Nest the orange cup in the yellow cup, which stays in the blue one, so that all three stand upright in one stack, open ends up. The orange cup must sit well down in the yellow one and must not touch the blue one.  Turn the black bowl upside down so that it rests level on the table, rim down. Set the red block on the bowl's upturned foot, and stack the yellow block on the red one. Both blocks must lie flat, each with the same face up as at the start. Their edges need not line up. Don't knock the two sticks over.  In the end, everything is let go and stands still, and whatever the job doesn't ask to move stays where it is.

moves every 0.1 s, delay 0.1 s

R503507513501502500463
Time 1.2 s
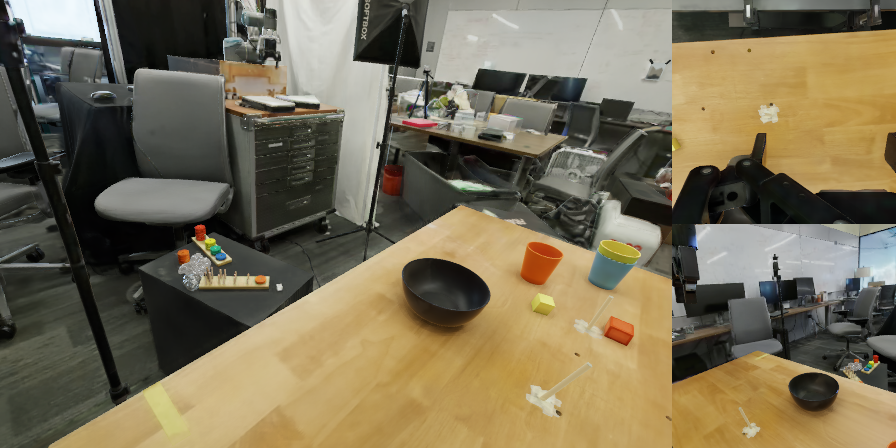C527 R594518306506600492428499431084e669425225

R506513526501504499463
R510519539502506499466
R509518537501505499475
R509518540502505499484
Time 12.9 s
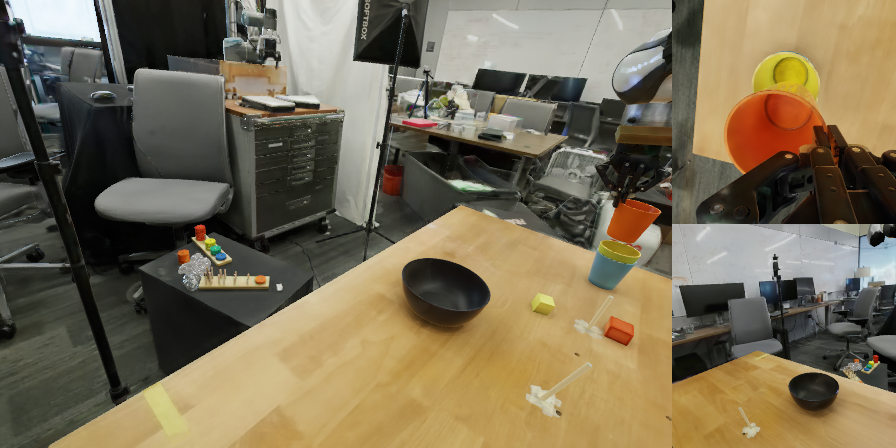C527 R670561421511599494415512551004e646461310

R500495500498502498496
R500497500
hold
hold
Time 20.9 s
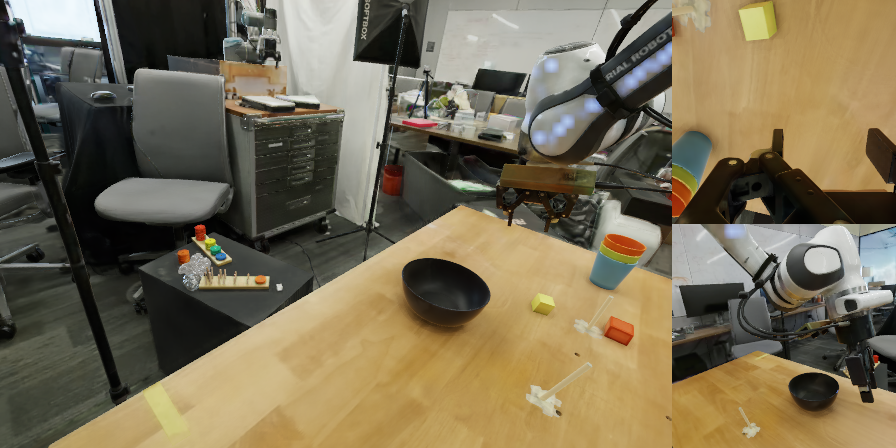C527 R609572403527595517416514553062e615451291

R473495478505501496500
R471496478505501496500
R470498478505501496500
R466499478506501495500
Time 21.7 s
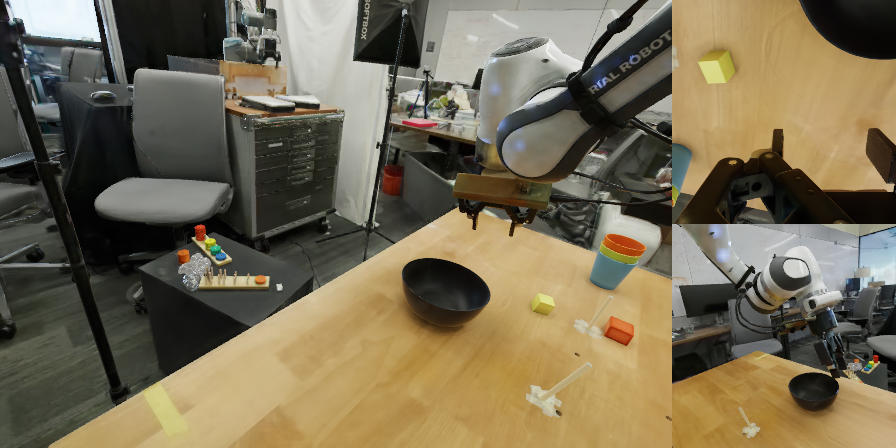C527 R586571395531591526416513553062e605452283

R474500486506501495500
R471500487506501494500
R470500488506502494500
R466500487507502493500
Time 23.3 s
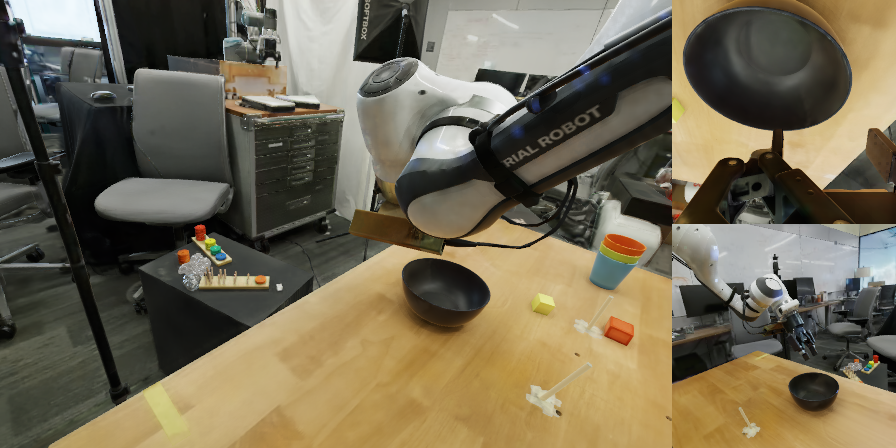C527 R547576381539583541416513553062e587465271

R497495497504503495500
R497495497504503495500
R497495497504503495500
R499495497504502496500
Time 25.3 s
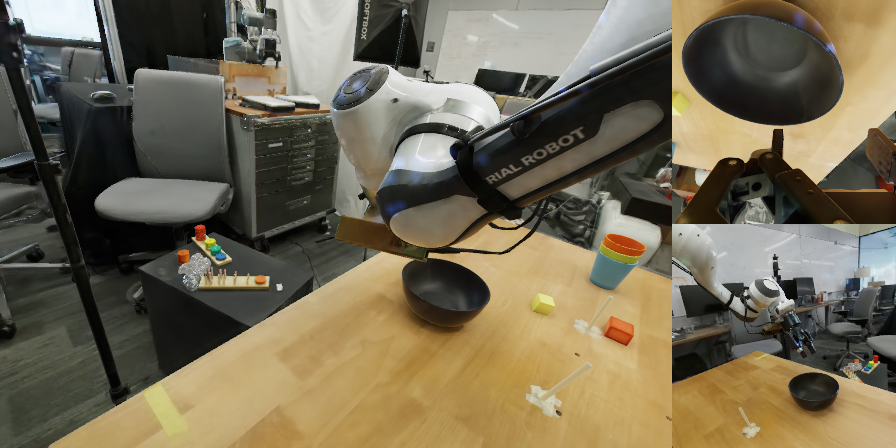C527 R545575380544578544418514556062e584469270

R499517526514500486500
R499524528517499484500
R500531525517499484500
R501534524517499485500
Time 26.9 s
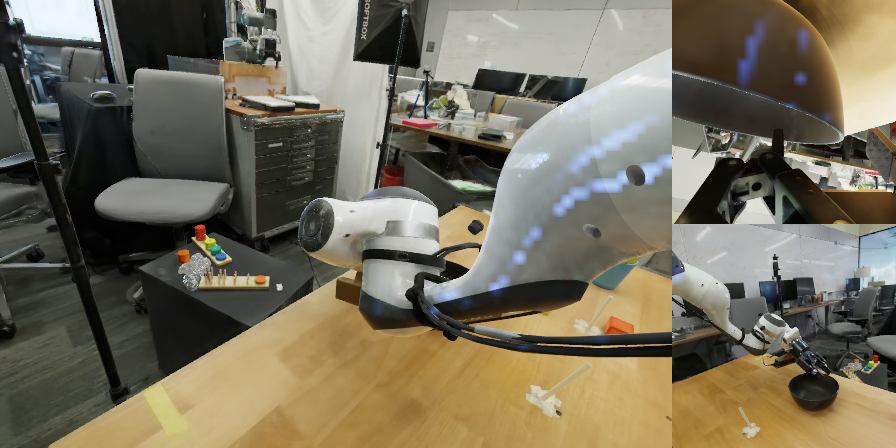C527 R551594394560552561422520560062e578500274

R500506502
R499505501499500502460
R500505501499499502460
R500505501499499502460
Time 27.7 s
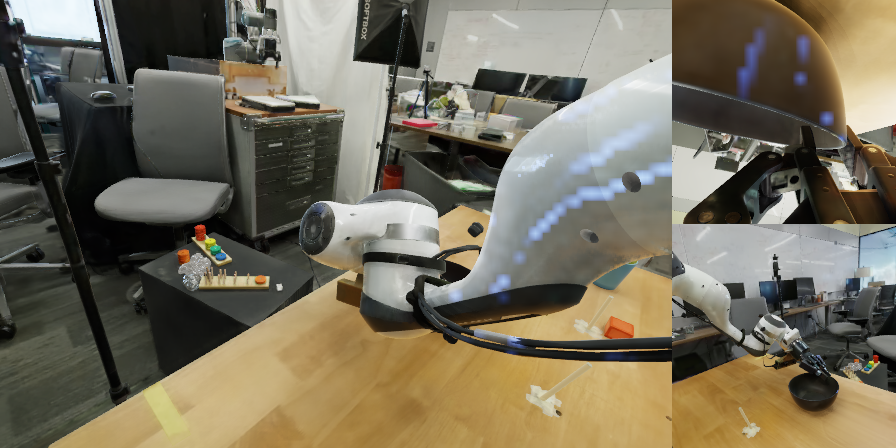C527 R551595394560552561423520560018e578500274

R500505500499500502487
R501504500499500501493
R501503499499500501493
R501503499499500501493
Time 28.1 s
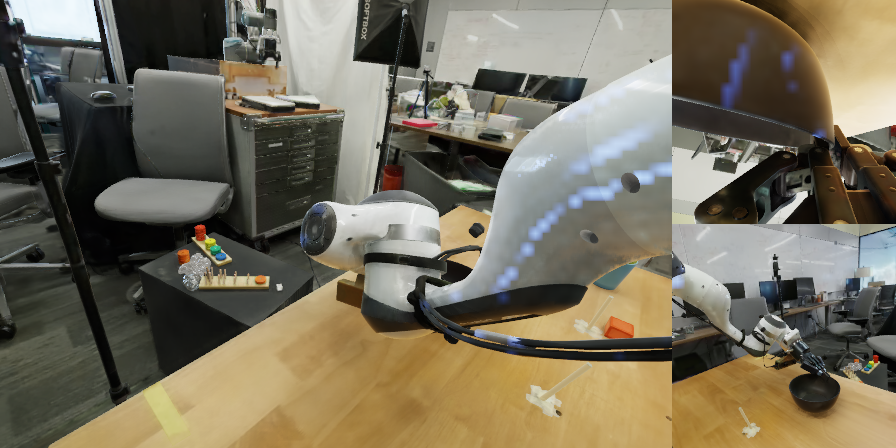C527 R551595394560552561422520560006e578500274

R501503499
R505487496495497496493
R509471492490495490493
R517467484486494484493
R522465475484495480493
R527469467483497477493
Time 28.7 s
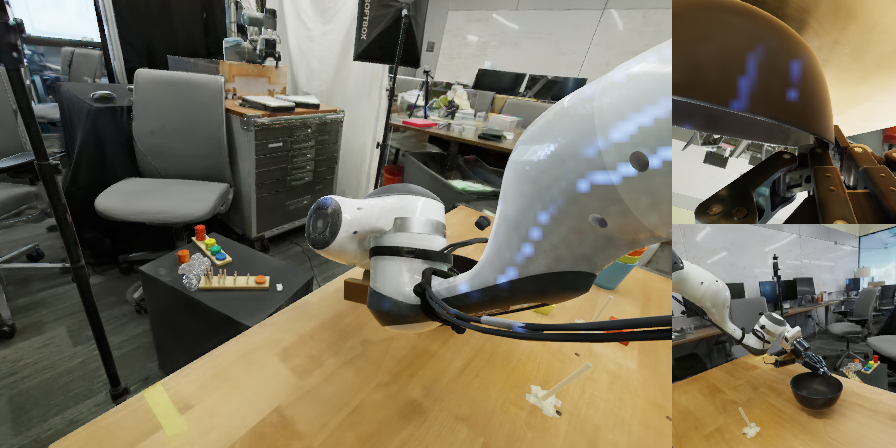C527 R553592395561552560421529554006e578497273

R530474462483498475493
R531477461482498475493
R532477462482499475493
R533477464481500476493
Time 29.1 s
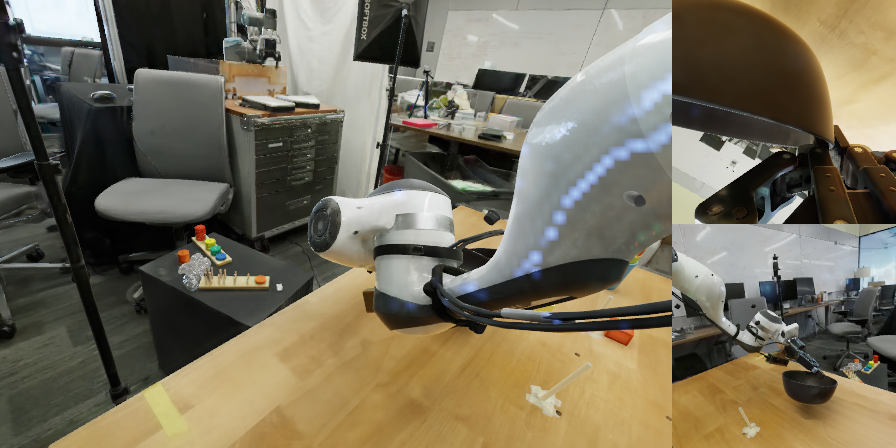C527 R561588387569547555428553545006e578492270

R533475465480500477493
R524477474470492473493
R515479482460485470493
R508481488452479467493
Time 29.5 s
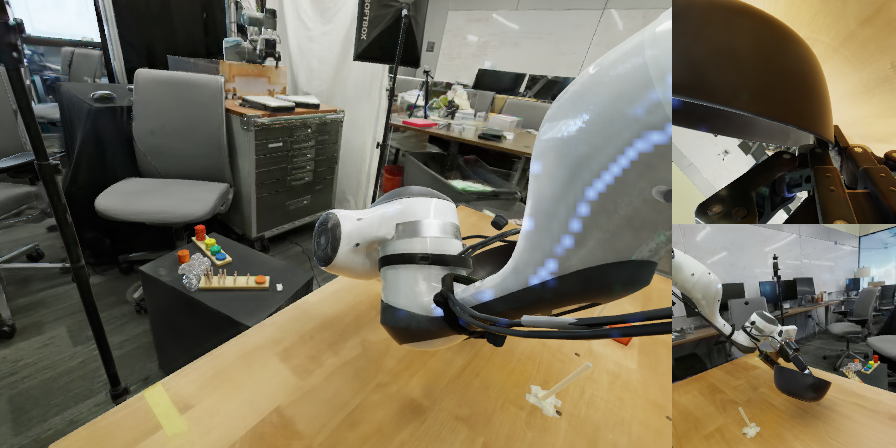C527 R569586379577541550442577527006e578488269

R505482492449477466493
R505483495447477466493
R505483496447476466493
R504483496447476466493
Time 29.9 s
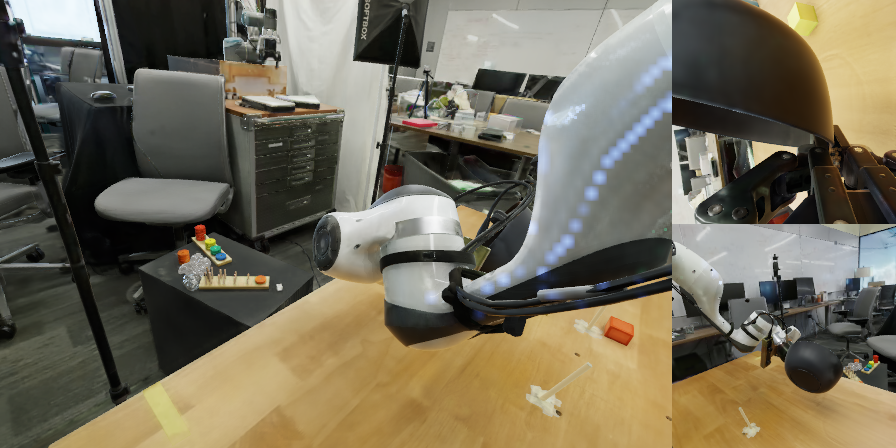C527 R569586377577540549471591471006e579485272

R503483497447476465493
R503483496447476465493
R503483497447476465493
R511484490457484470493
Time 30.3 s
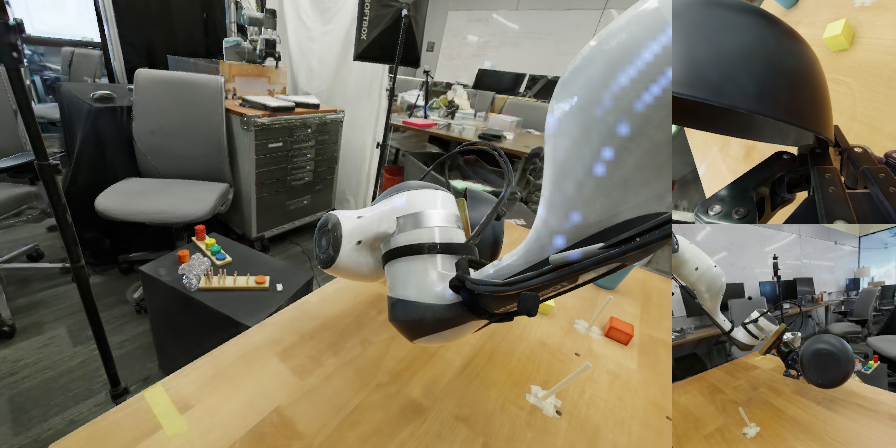C527 R570586377577541549513565425006e582483275

R520485483467493474493
R527487477475499477493
R530488473478501478493
R531490472479503479493
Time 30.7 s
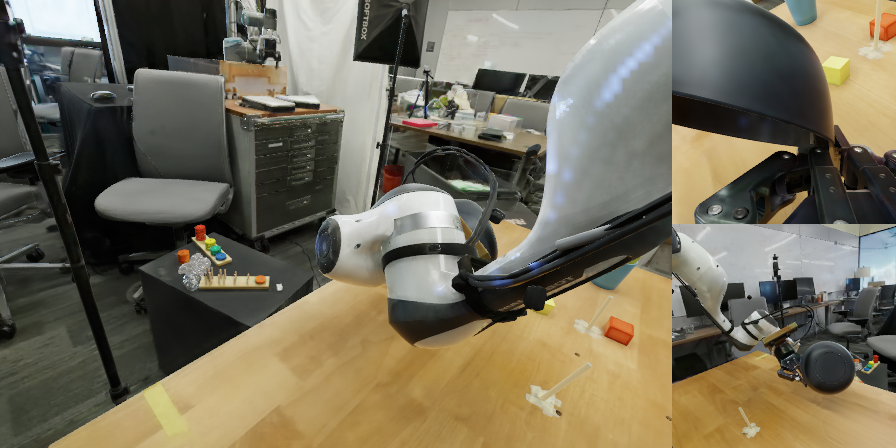C527 R575586372582538543534529411006e583483277

R532490472479504480493
R531492473478504481493
R529494475479505483493
R523495480484505487493
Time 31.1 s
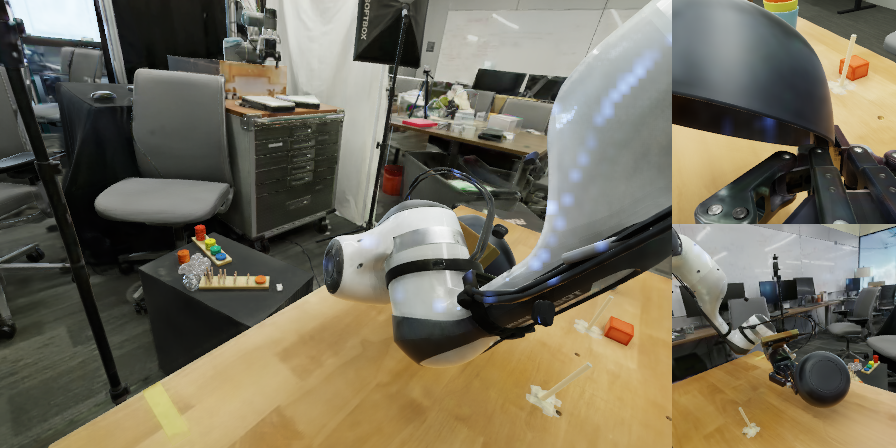C527 R583586365588531536537503407006e583483278

R518498484486505489493
R513500487488504491493
R511502488489504492493
R509501490490504492493
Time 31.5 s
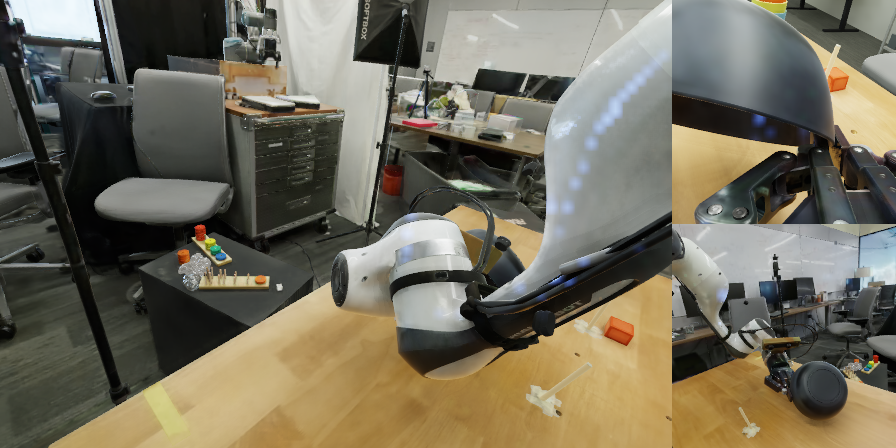C527 R587588361591528531536487408006e583484279

R507498492493504493493
R504498494494503494493
R502499496495503495493
R501500497495503496493
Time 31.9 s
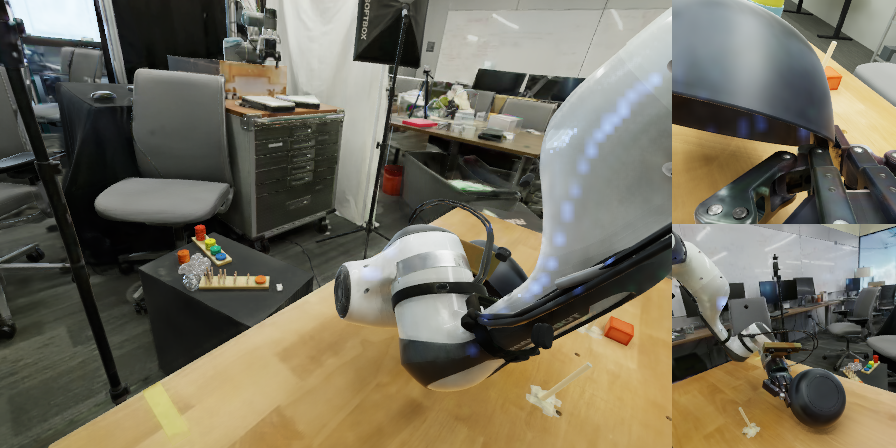C527 R589591359592526530536479409006e583486280

R500500498495503496493
R500498499497504496493
R500495500498504496493
R500495500498504497493
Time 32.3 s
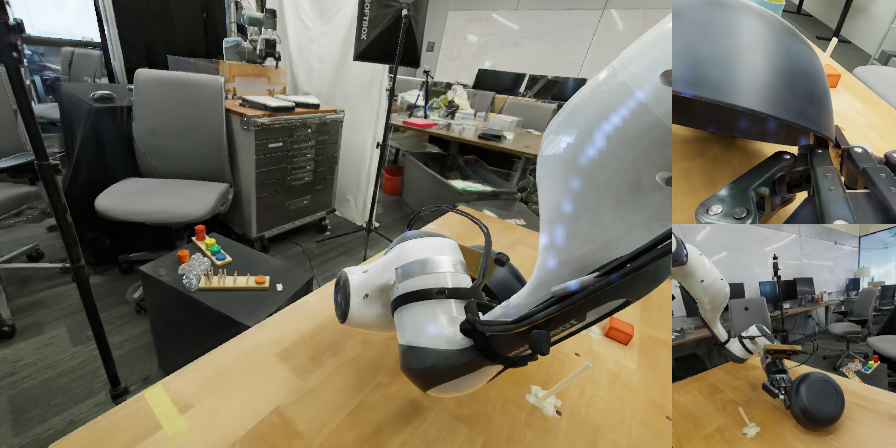C527 R590593359592526530536475410006e583487280

R500495499499504497493
R500496499499504497493
R500496499499504497493
R500496499499503498493
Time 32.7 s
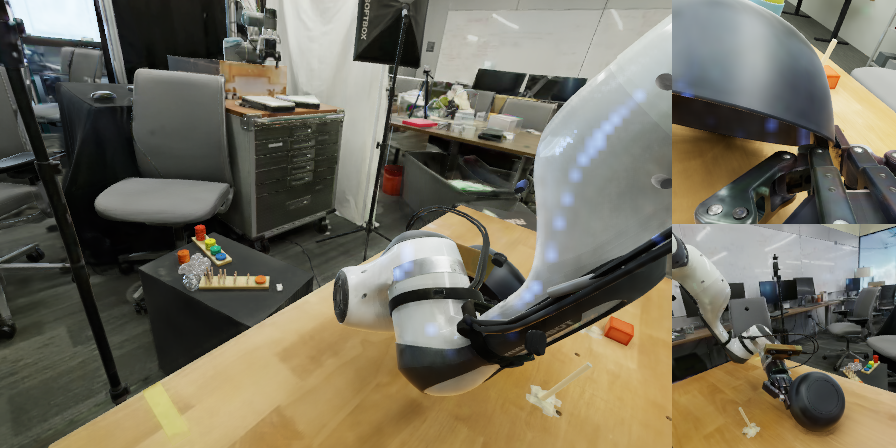C527 R590592359592525529535474410006e583488280

R499496500
R499497500500501499514
R499498500
R500499499501500500506
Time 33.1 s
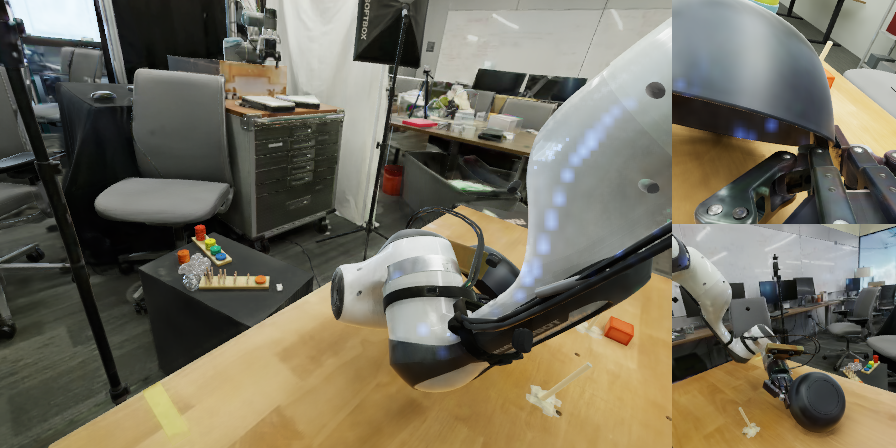C527 R590592359593524526532473409010e583490281

R500501499
R499506499501495504500
R497511498501491507500
R496516498501486511508
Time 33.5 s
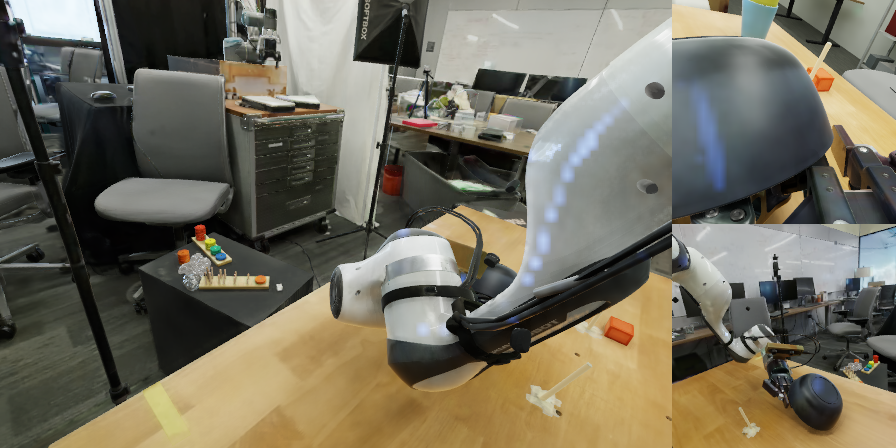C527 R589592359593525527533473410012e583490281

R498517497502483513508
R499514494502482514510
R500512492501482514500
R501512490500483515500
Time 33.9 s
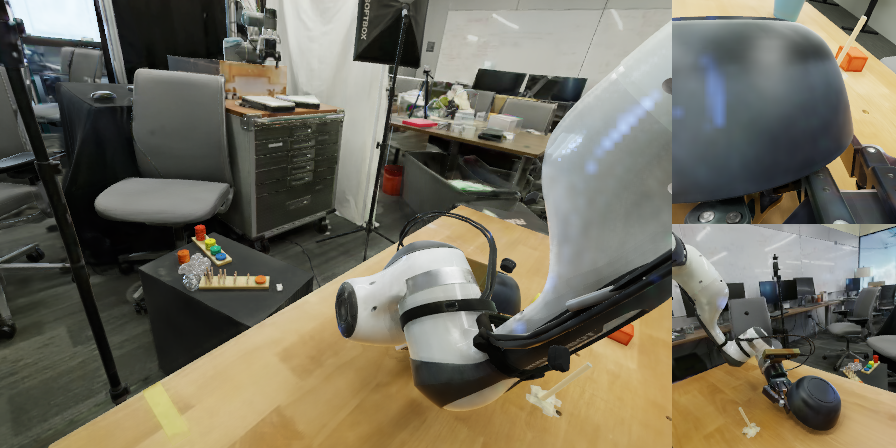C527 R586599360586533539547477415022e583486279

R501512488499483515500
R502512487498483515500
R502512486497483515500
R499507482497488513500
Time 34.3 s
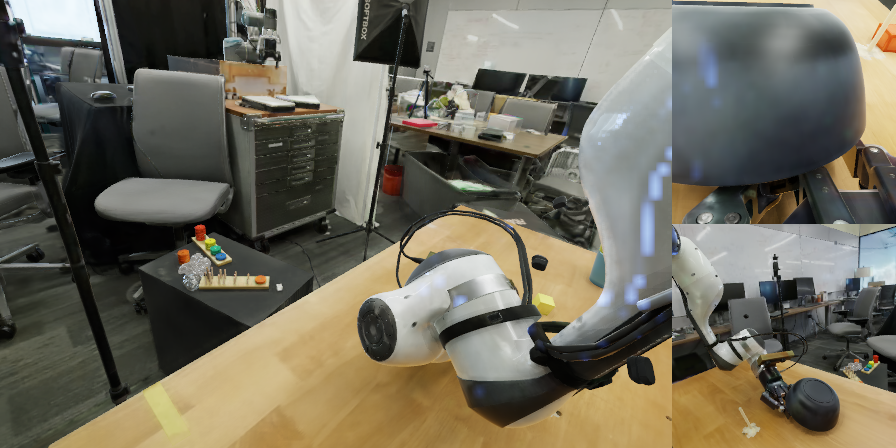C527 R585605361574543551562483423024e584479278

R496501479497492510500
R492497477496495508500
R488497475496496508500
R487498475496497507500
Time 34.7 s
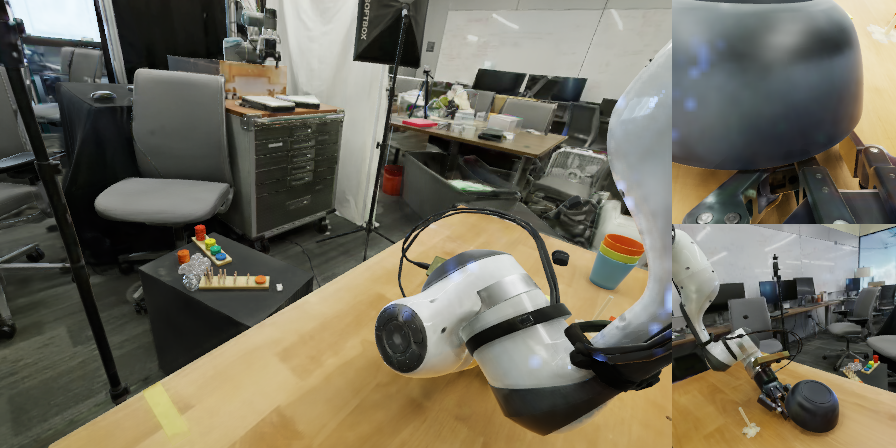C527 R582606358568549555568486428024e586474277

R488498475496498507500
R489498474496499507500
R489499474496499507500
R490489474493500511500
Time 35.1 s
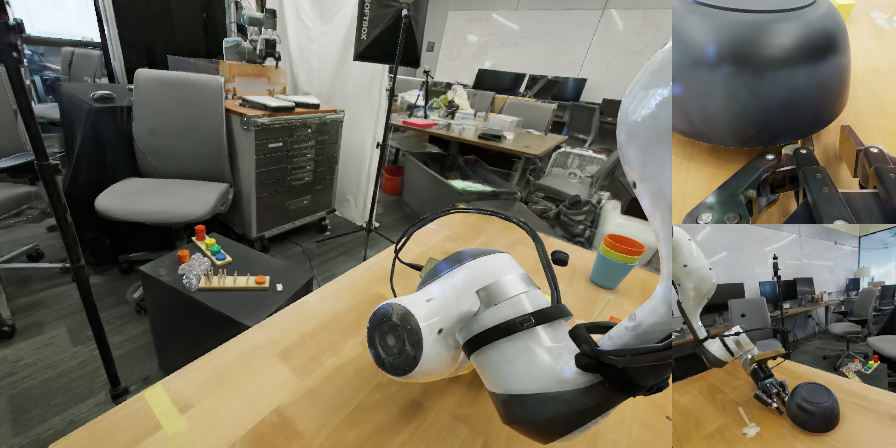C527 R577606354565553554569487429024e586472276

R490479475491500515500
R492469476488501519500
R494463475486501520500
R500471477488500516500
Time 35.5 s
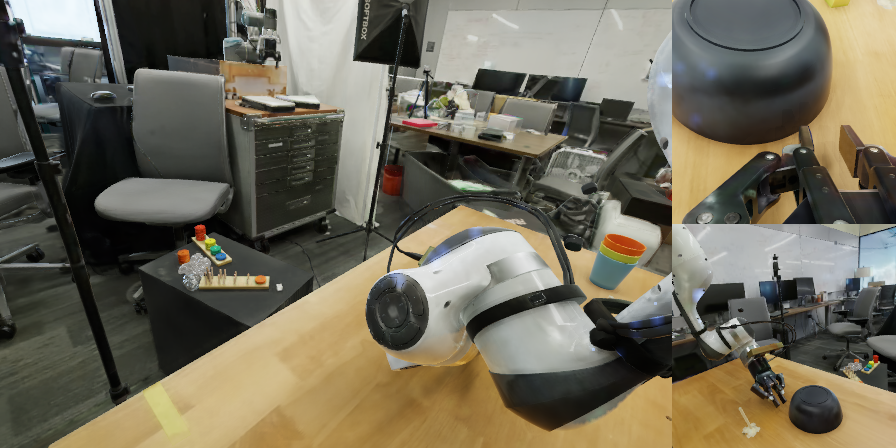C527 R572602351560562551570491429024e589466275

R504482479491499511500
R507493479493499506500
R506502479495498504500
R505505481495498504500
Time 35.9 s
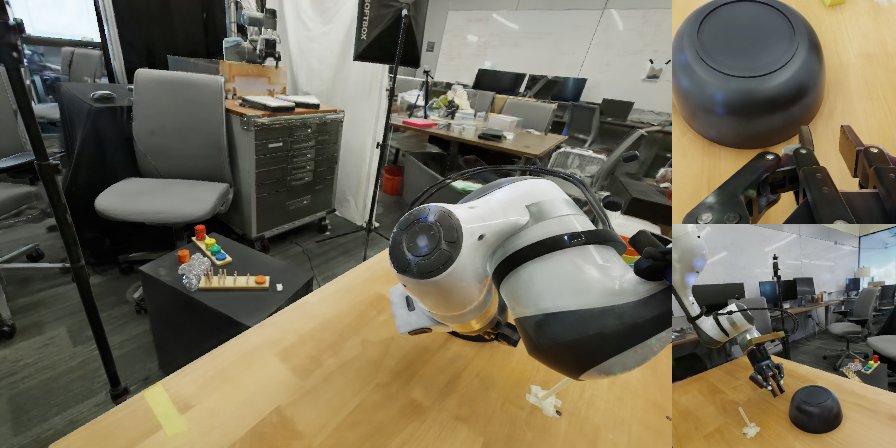C527 R571595350555570546569493428024e596456276

R504504483496498504500
R505501486497499503500
R506499490
R505499493
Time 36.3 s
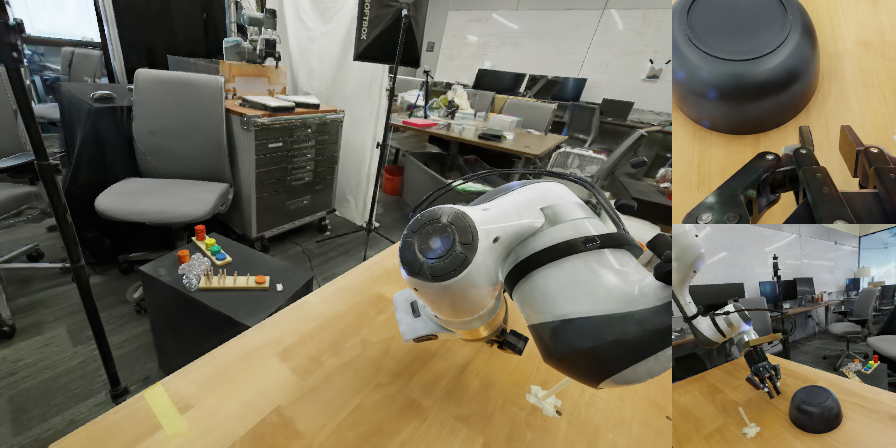C527 R571596347552573545571493429024e596455275

R503500496
hold
hold
R499502502
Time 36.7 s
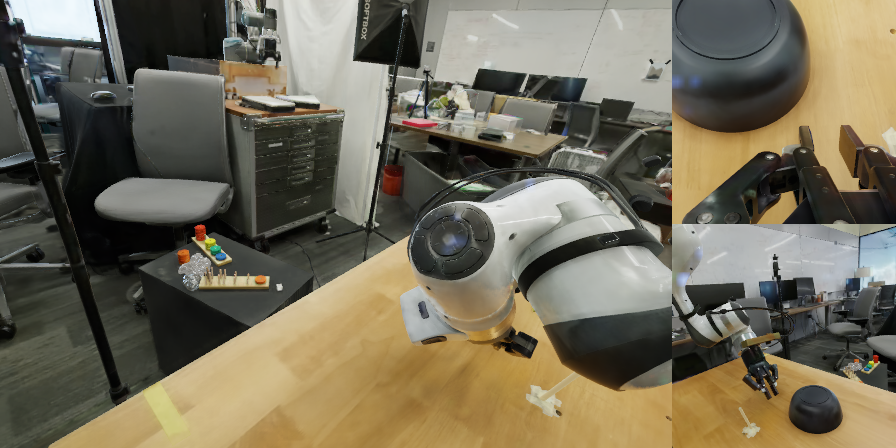C527 R572596345551573544571493430024e598453275

R499502502
R499502502
R499502502
R499502502
R499502502
R499502502
R499502502
R499502502
R499502502
R499501502
R499501502
hold
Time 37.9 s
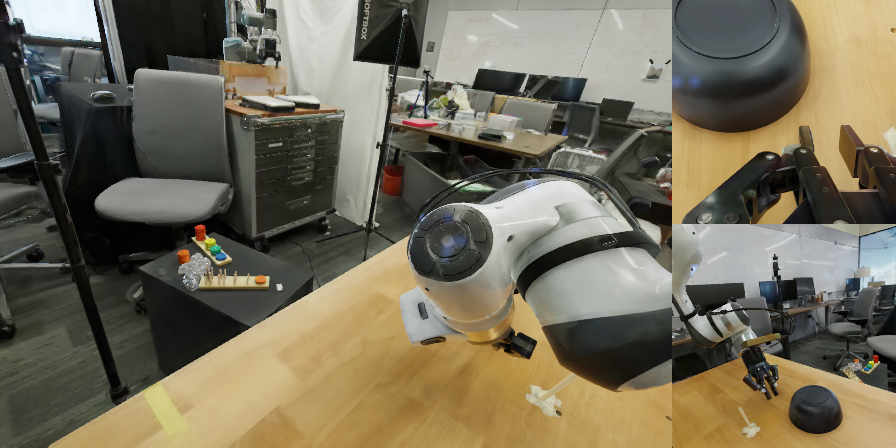C527 R572596345552573544571493429024e597454275

hold
hold
hold
hold
R504484501500506505540
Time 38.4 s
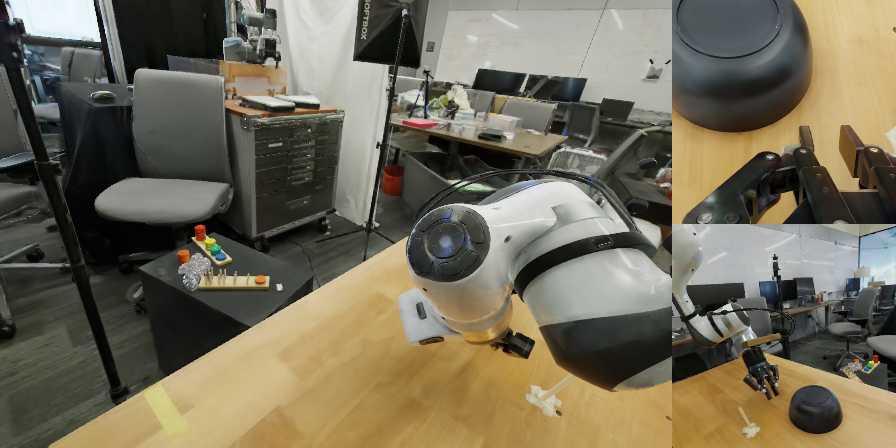C527 R572597346551573544571493429024e598454275

R508470501500512510540
R518459503500516515540
R527452504500518517537
R538455501499518519528
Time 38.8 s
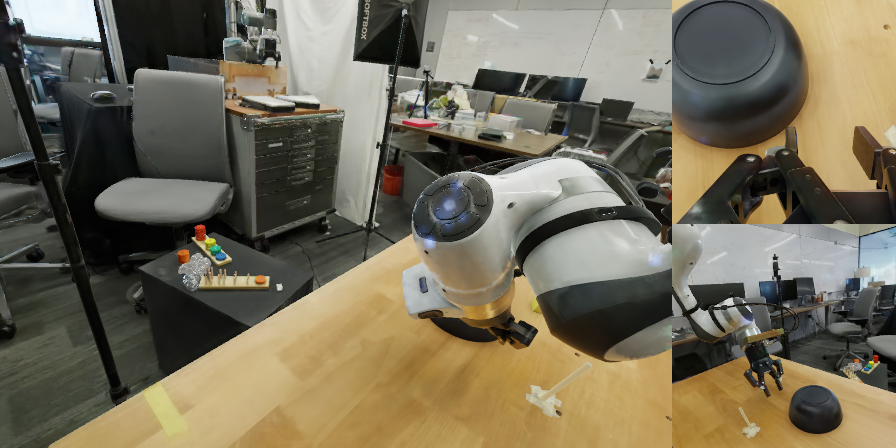C527 R573591348550577539562499422048e602450276

R545461498499518519519
R536473493499513515511
R537478491499513515500
R538482490499514515500
